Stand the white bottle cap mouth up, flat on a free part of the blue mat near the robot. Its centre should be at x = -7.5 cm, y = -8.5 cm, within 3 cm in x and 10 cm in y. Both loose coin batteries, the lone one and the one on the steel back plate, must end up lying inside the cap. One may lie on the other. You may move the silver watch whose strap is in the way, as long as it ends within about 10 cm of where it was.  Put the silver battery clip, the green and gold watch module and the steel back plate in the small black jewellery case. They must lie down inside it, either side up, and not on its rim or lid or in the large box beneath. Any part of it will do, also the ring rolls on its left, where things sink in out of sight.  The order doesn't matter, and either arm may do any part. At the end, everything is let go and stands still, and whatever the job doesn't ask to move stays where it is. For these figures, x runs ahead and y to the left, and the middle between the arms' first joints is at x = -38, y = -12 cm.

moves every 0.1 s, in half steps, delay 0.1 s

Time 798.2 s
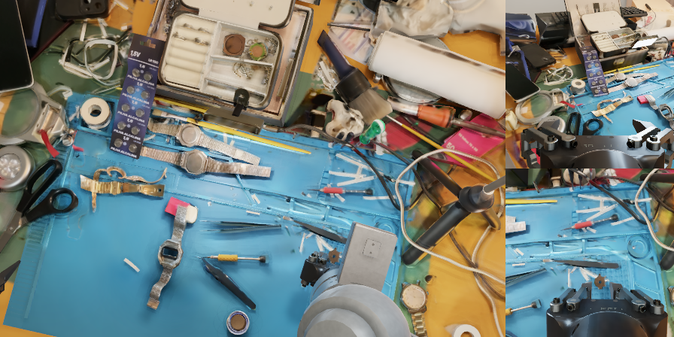C577 R530690263509596528595499470026e595582199 L423662268549556566581500441104e387629128

R501506502
R502506499
R501506497
R502506495498500501484
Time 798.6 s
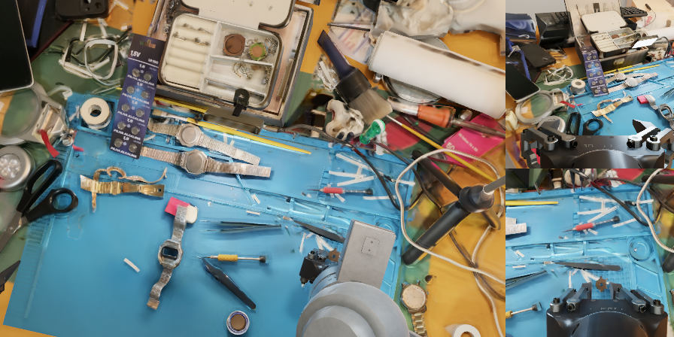C577 R530691264509596528595500470025e595582200 L423662268549556566581500441104e387629128

R502506495498500501484
R504506494497500499489
R504504494497502499493
R505504496497502499493
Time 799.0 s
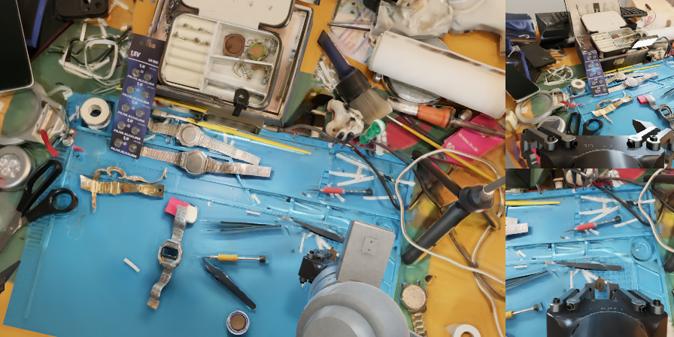C577 R529691264508596528596500470018e595582200 L423662268549556566581500441104e387629128

R505506496500500500493
R505506496e504508492
R504506492
R504504492
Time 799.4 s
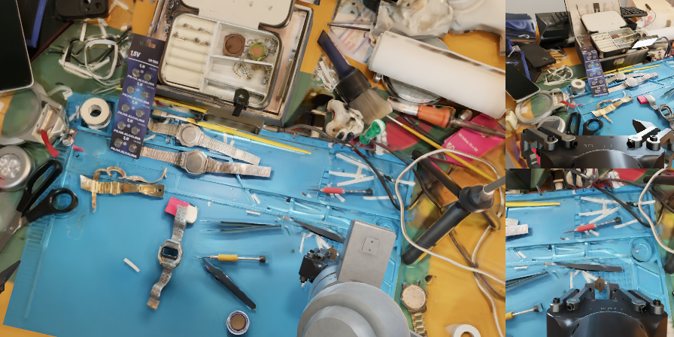C577 R529691265508595529596501470018e595582199 L423662268549556566581500441104e387629128

R504504492
R504502492
R504500492
R502496493
R502490495
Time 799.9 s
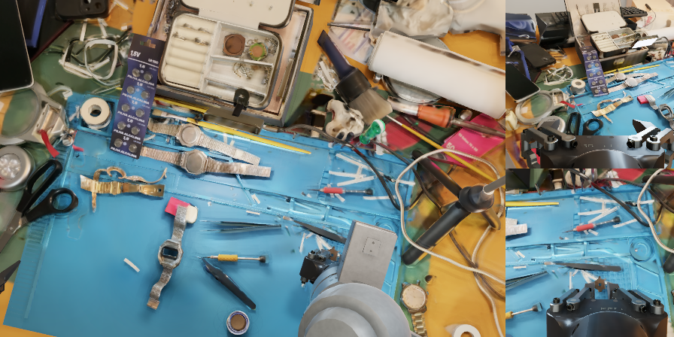C577 R530691264509595528595500470018e595582199 L423662268549556566581500441104e387629128

R499480498
R499472503
R496462508
R496456506
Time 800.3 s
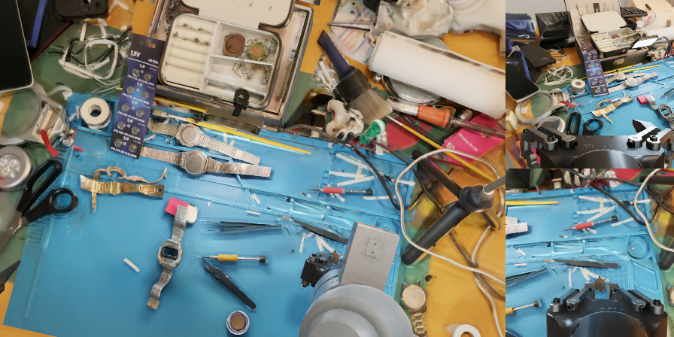C577 R530687263509596527595500470018e596581199 L423662268549556566581500441104e387629128

R496470508
R498486505
R499496503
R499496503
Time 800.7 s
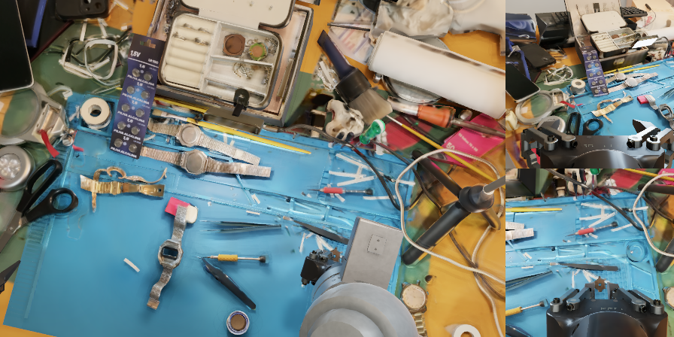C577 R529684264509596528595500470018e596579199 L423662268549556566581500441104e387629128

R499496503
R499496503
R501496502
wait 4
R492478509500498500490
R486458520502494499490
R469432540508486499490
R457418548508480499490
R447412556510478499490
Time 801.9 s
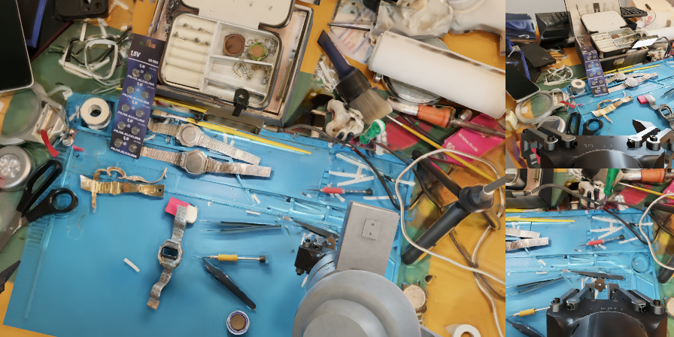C577 R524671270506595531598500479018e594574201 L423662268549556566581500441104e387629128

R444412559513478500490e480476528
R441422562511478501490e473484532
R439428569510480499490
R445450567508484499490
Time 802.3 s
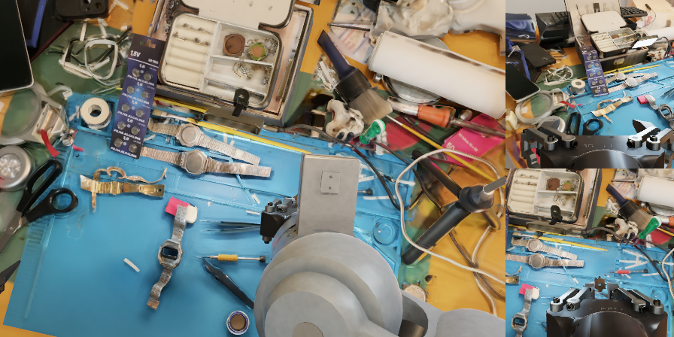C577 R513657280502593538600501493018e590570207 L423662268549556566581500441104e387629128

R454468562506488500490
R460478556504492501490
R473484539504494501490
R474490543504494499490
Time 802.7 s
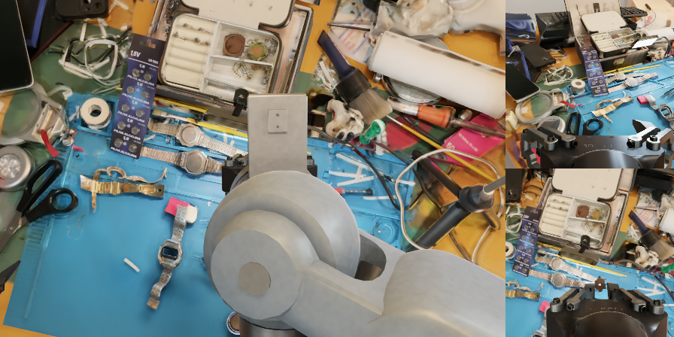C577 R504650291498591541600501502018e583567215 L423662268549556566581500441104e387629128

R465498552502494499490
R455496562504492501490
R475498544
R474502541502496499490
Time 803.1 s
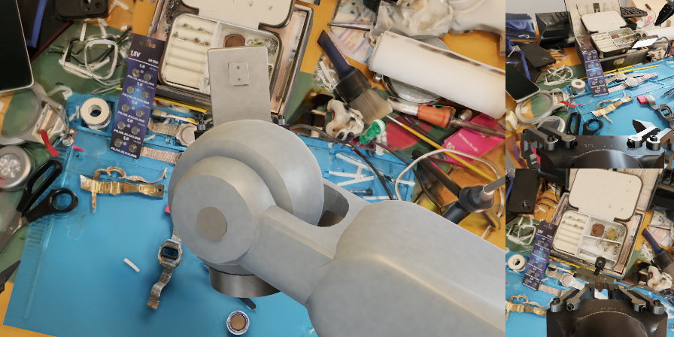C577 R496648302496590544600500508018e575567221 L423662268549556566581500441104e387629128

R462504551502494499490
R455502560503494501490
R476502542
R479512543502498499490e465490520
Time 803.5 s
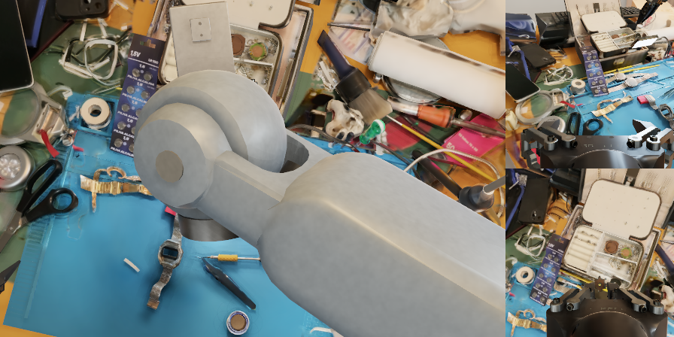C577 R489649311495589545599500512018e567567226 L423662268549556566581500441104e387629128

R469522553502496499490e450492528
R463524559504496499490
R482514540
R488530532
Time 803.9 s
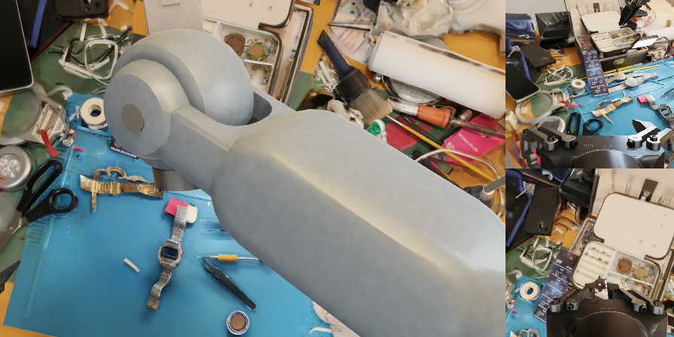C577 R483651320493588547599500514018e559567231 L423662268549556566581500441104e387629128

R483542536
R482546534e455514517
R492528520e470500510
R501522515
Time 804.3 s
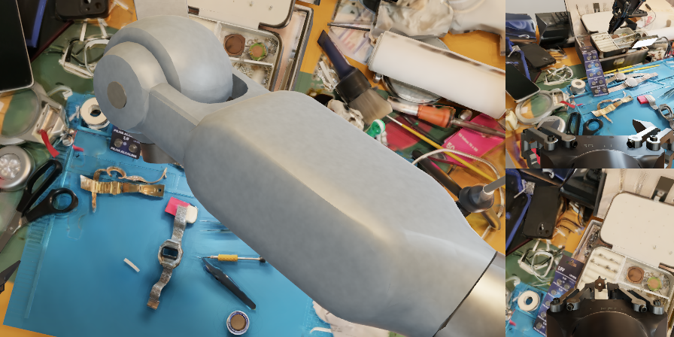C577 R479659326493589546599500515018e552571234 L423662268549556566581500441104e387629128

R498524513
R495530510
R498522505
R499516504
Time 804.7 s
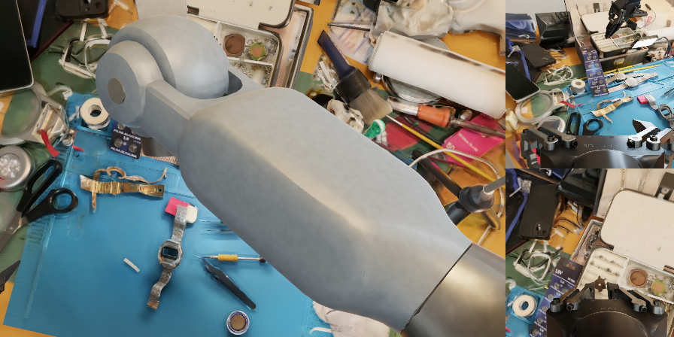C577 R478663328493588546599500514018e550572234 L423662268549556566581500441104e387629128

R501516504
R498520501
R500516500
R498514501
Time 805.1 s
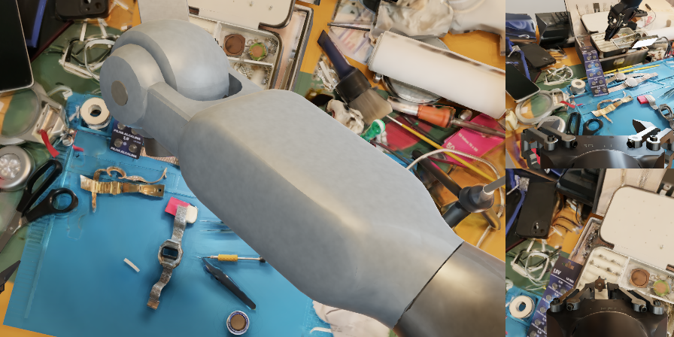C577 R478665328493588546599500514018e549574235 L423662268549556566581500441104e387629128

R500514500
R498514501
R498512501
R497508499
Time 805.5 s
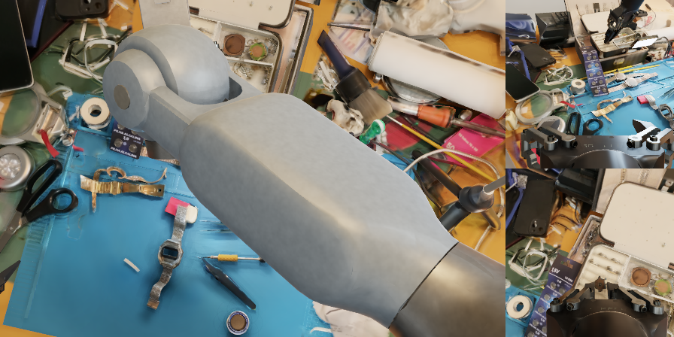C577 R479667329494588546599500514018e549575235 L423662268549556566581500441104e387629128

hold
hold
hold
R500502500500498500514
R500500500500498500507
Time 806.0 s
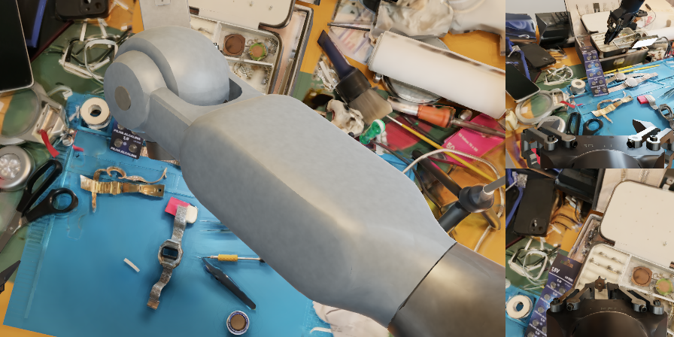C577 R478667328494588546599500514018e549576235 L423662268549556566581500441104e387629128

hold
hold
hold
hold
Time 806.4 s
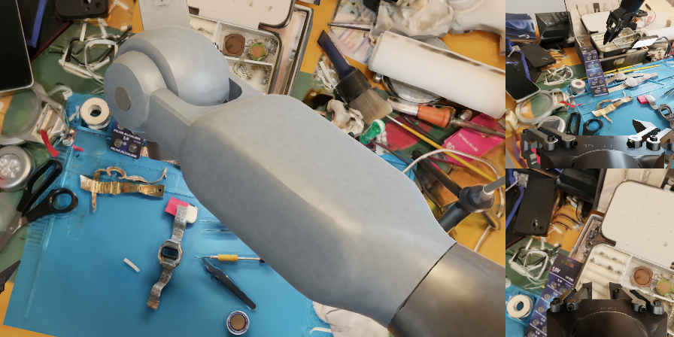C577 R478667328493588546599500515024e549575235 L423662268549556566581500441104e387629128

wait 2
R500498500
R500496500
R500490500
R502484499
R501476497
R501470496
R500454487
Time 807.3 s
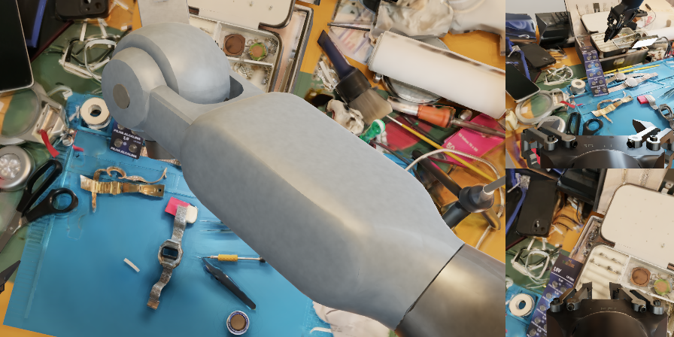C577 R478664328493588546599500515024e550574234 L423662268549556566581500441104e387629128

R502442480
R508428461
R512422443504500501500e553446476
R516442435507500502500
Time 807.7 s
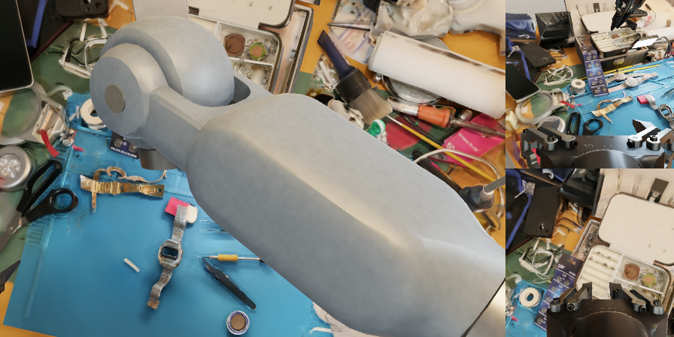C577 R481653322494588546599500514024e556567232 L423662268549556566581500441104e387629128

R514468430507498502500
R517484427506498500500
R517482431506498500500
R514484440506496500500
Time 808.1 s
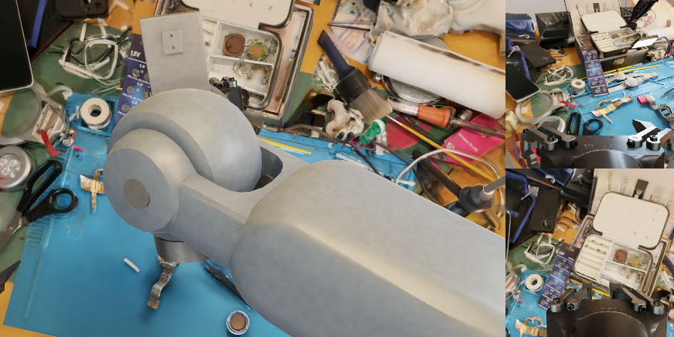C577 R485645307493585552599500514024e568562225 L423662268549556566581500441104e387629128

R513488451504498501500
R510492461504500501500
R507494472
R507496477
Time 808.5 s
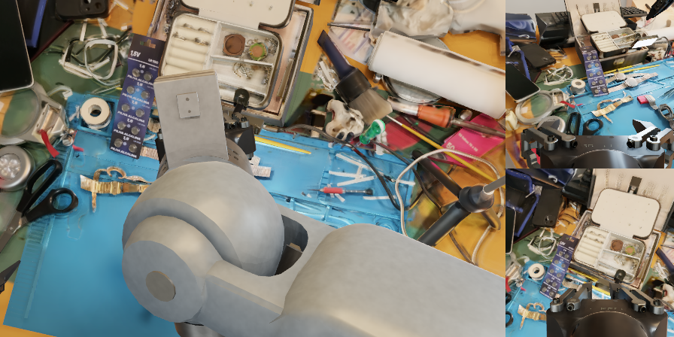C577 R487643300492584554599500514024e574561221 L423662268549556566581500441104e387629128

R508494480503500501500e517508488
R507496483e517510488
R503498484
R502496489502500499500
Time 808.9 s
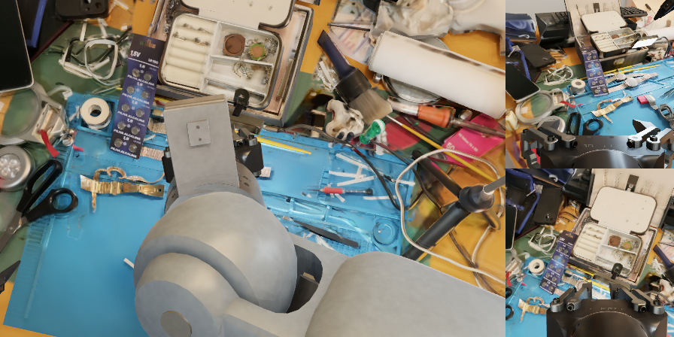C577 R489642296492583555599500515024e577561219 L423662268549556566581500441104e387629128

R504496488
R504496488
R504496492503500501500
R503496497
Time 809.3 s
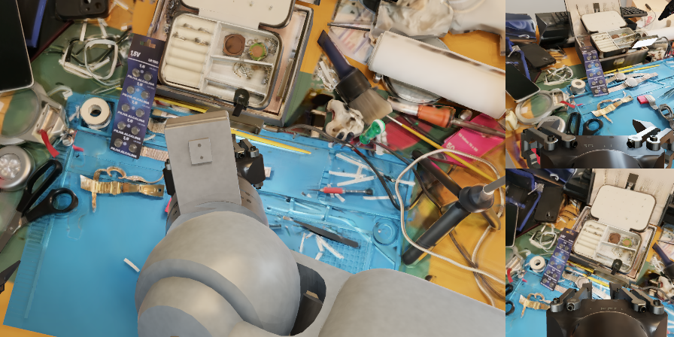C577 R490642294492583556599500515024e579561217 L423662268549556566581500441104e387629128

hold
hold
hold
hold
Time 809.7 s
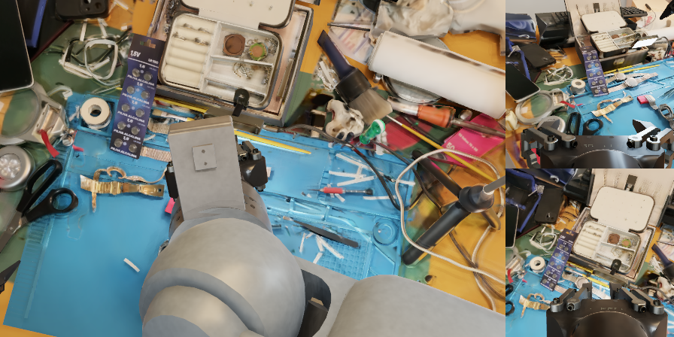C577 R490641293491582556599500515024e579561217 L423662268549556566581500441104e387629128

hold
hold
hold
hold
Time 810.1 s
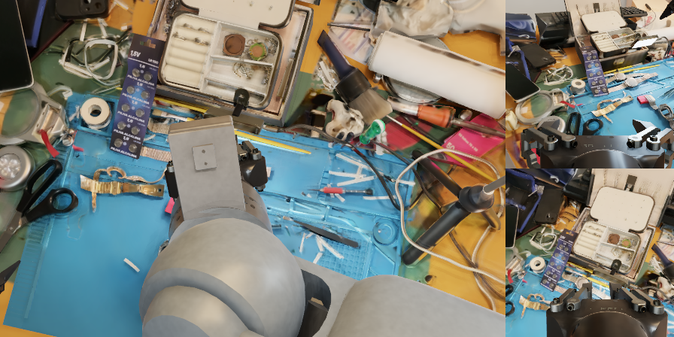C577 R490641293491582556599500515024e579561217 L423662268549556566581500441104e387629128

hold
hold
hold
hold
